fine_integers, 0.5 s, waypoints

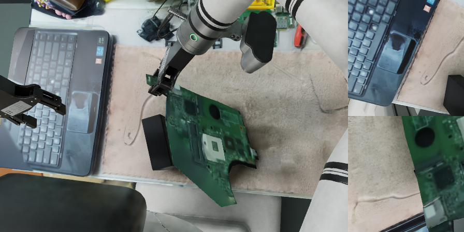R 289 4 171, -34 57 -75, -90 4 44, 31. L 211 189 230, -26 -32 -91, 37 -90 21, 62. Camera 154 -196 861, 10 23 -97, 8 -97 -22
28926,445,17078,-18123,21870,10629,3079,21055,18901,23005,27860,4949,-4556,6221

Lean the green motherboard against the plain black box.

30585,1545,17062,-16761,22572,10291,0,21030,18852,22998,27866,4863,-4466,6274
